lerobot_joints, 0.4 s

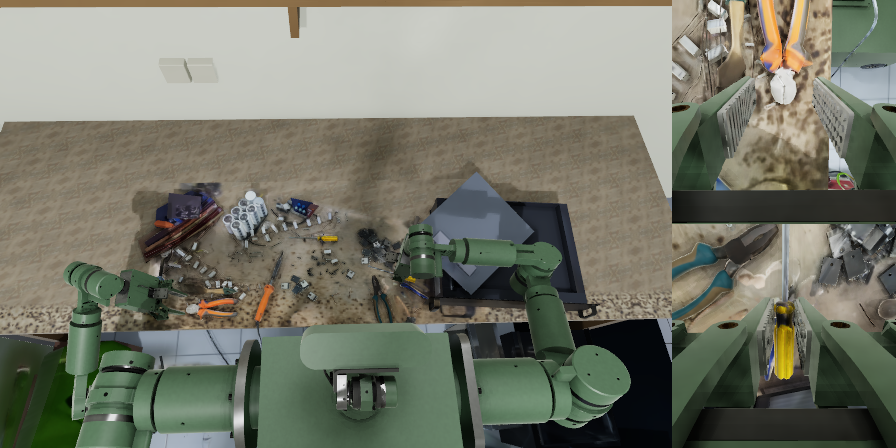R joints 159 -79 5 99 70 -94 -165, 343 -179 79, -1 0 -100, 95 -31 0, 15. L joints -79 -59 75 -131 -61 115 68, 261 478 86, 0 -34 -94, -100 0 0, 45. Camera -2 45 1283, 39 -3 -92, -2 -100 2
{"right_j1.pos": 158.7, "right_j2.pos": -79.2, "right_j3.pos": 4.9, "right_j4.pos": 99.3, "right_j5.pos": 69.7, "right_j6.pos": -94.1, "right_j7.pos": -164.7, "right_grip.pos": 18, "left_j1.pos": -78.9, "left_j2.pos": -58.8, "left_j3.pos": 75.4, "left_j4.pos": -131.2, "left_j5.pos": -60.7, "left_j6.pos": 114.6, "left_j7.pos": 67.6, "left_grip.pos": 53}

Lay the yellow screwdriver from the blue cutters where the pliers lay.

{"right_j1.pos": 156.8, "right_j2.pos": -88.6, "right_j3.pos": 4.3, "right_j4.pos": 95.8, "right_j5.pos": 67.3, "right_j6.pos": -95.9, "right_j7.pos": -164.6, "right_grip.pos": 0, "left_j1.pos": -78.9, "left_j2.pos": -58.8, "left_j3.pos": 75.4, "left_j4.pos": -131.2, "left_j5.pos": -60.7, "left_j6.pos": 114.6, "left_j7.pos": 67.6, "left_grip.pos": 54}
